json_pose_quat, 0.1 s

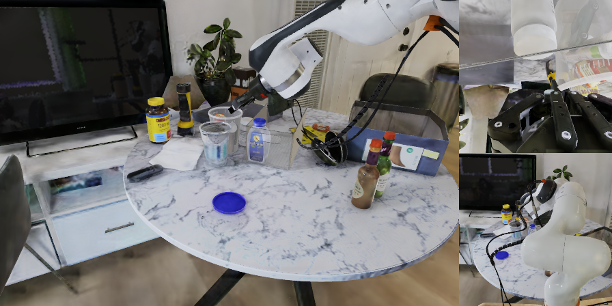R 888 -24 132, 71 24 -66, -27 96 7, 6. Camera 152 596 460, 69 -56 -46, -63 -77 1
{"arm": {"position": [0.888, -0.024, 0.132], "rotation": [0.401, -0.110, 0.906, 0.086], "gripper": 0.006}}

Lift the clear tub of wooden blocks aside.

{"arm": {"position": [0.888, -0.024, 0.176], "rotation": [0.396, -0.105, 0.907, 0.098], "gripper": 0.000}}
